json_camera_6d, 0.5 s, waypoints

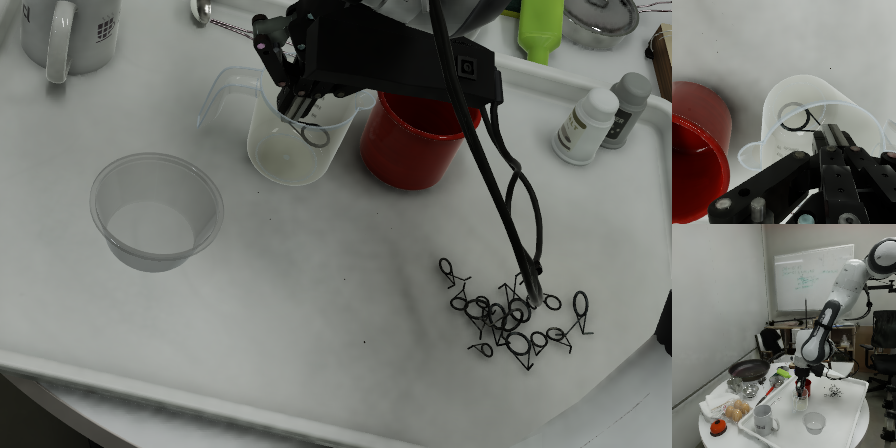R -35 -96 894, -40 51 76, -91 -12 -39, 1. Camera 705, 26 -59 -76
{"arm": {"position": [-0.035, -0.096, 0.894], "rotation": [0.110, 0.853, -0.509, -0.911, -0.118, -0.395], "gripper": 0.001}}

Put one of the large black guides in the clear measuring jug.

{"arm": {"position": [-0.037, -0.093, 0.901], "rotation": [0.104, 0.861, -0.497, -0.907, -0.123, -0.403], "gripper": 0.000}}
